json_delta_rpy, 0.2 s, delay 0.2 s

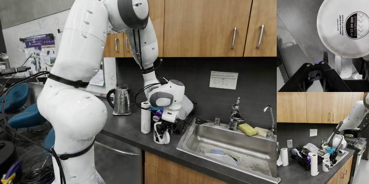R 506 51 62, 8 24 -97, 94 -33 -1, 49. Camera -100 -397 516, 65 72 -25, 74 -67 -1

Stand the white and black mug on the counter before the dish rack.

{"arm": {"position": {"x": -0.4, "y": 0.4, "z": 0.3}}}
